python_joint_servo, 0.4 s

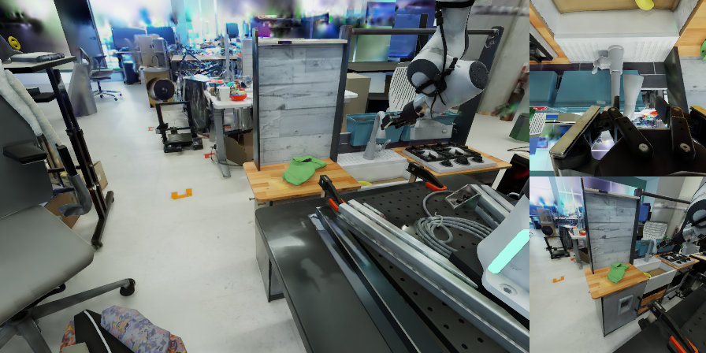R joints -2 48 -24 -108 138 144 -138, 653 -267 187, 78 -2 -63, 4 100 1, 52. Camera -139 415 497, 85 -22 -49, -25 -97 0
arm.servo_j([-0.032, 0.846, -0.416, -1.883, 2.404, 2.510, -2.416])
arm.gripper.move(0.052)

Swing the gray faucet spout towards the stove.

arm.servo_j([-0.033, 1.010, -0.389, -1.671, 2.465, 2.588, -2.377])
